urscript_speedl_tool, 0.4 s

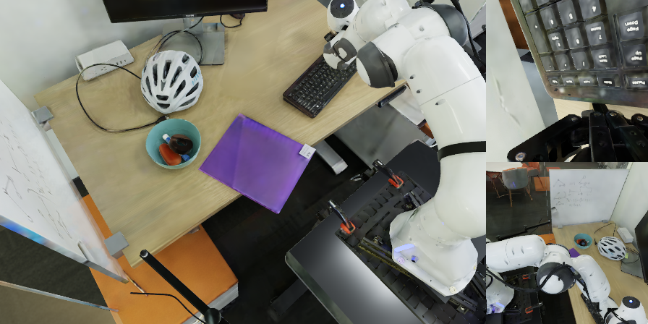R 384 964 1064, 26 79 55, -76 52 -39, 1. Camera 987, 1 89 46, 100 -1 0

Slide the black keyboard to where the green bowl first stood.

speedl(in_tool([-0.018, 0.002, 0.014, 0.02, -0.03, 0.00]), a=5)
rq_move(254)
